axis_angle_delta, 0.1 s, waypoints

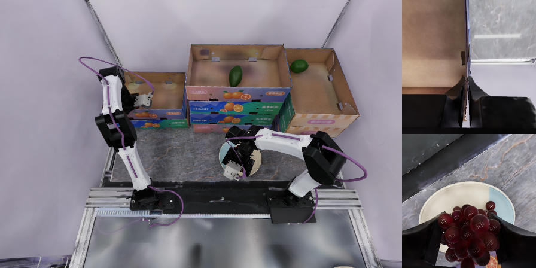R 156 -84 58, -26 26 -93, 51 86 10, 73. L 407 437 160, 1 -7 -100, -100 5 -1, 3. Camera -180 47 955, 49 3 -87, -1 -100 -5

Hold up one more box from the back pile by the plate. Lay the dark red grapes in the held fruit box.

right position: 0.9 -0.1 5.0; rotation: 0.17 -0.21 -0.96 0.1; gripper: 3.2
left position: -0.3 0.0 1.9; rotation: 0.29 -0.96 0.00 2.0; gripper: 0.0
